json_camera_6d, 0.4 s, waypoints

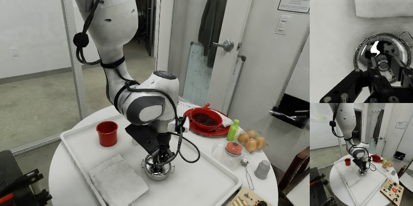R 12 214 717, -5 87 50, -62 -42 67, 30. Camera 606, 5 -87 -50
{"arm": {"position": [0.012, 0.214, 0.717], "rotation": [-0.784, 0.274, -0.557, -0.619, -0.416, 0.666], "gripper": 0.030}}

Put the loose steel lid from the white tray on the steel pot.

{"arm": {"position": [0.014, 0.179, 0.697], "rotation": [-0.783, 0.275, -0.559, -0.621, -0.415, 0.665], "gripper": 0.070}}
